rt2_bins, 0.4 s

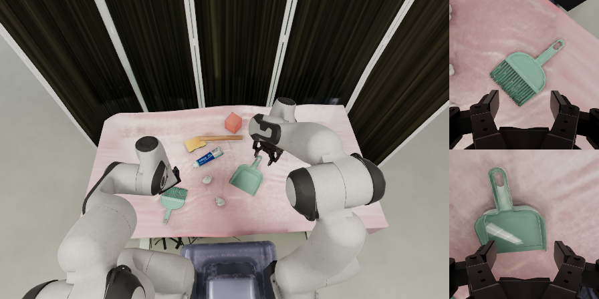R 488 -156 152, -22 17 -96, -63 -78 0, 62. L 331 265 211, 0 1 -100, -57 82 1, 56. Camera -99 28 1200, 52 0 -85, -1 -100 0

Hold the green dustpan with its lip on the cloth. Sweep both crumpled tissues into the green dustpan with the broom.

0 135 133 120 130 131 139 70 129 132 103 126 127 68 88
